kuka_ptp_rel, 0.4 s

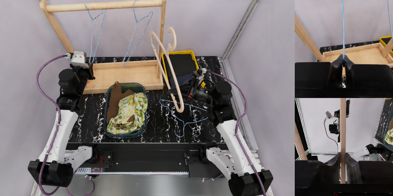R joints 11 50 47 5 -55 91, 200 -101 392, 40 92 2, 4 1 -100, 12. L joints -4 58 58 0 1 4, 367 279 383, 100 -10 0, -10 -99 -7, 3. Camera -167 -8 966, 50 2 -86, 1 -100 -2

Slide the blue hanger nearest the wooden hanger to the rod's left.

R: GRIP(0.0)
L: PTP_REL {A1 5.16, A2 -1.17, A3 -0.94, A4 -0.19, A5 0.22, A6 -0.02}
L: GRIP(0.0)
